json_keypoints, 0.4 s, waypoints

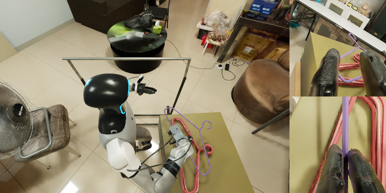R 298 -22 821, 13 60 -79, 91 25 34, 6. L 198 228 925, 91 -41 5, -38 -79 47, 21. Camera 73 -269 1584, 8 58 -81, 99 -14 0
{"right": {"points": [282.4, -94.7, 915.8, 285.7, -25.8, 816.7, 309.4, -19.2, 825.5]}, "left": {"points": [89.2, 277.3, 919.0, 190.4, 211.5, 934.7, 206.3, 244.3, 915.2]}}

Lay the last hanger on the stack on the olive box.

{"right": {"points": [278.9, -121.5, 923.0, 281.3, -61.9, 818.3, 301.2, -61.9, 820.7]}, "left": {"points": [83.7, 290.8, 920.3, 184.9, 224.9, 935.8, 201.1, 258.6, 916.0]}}
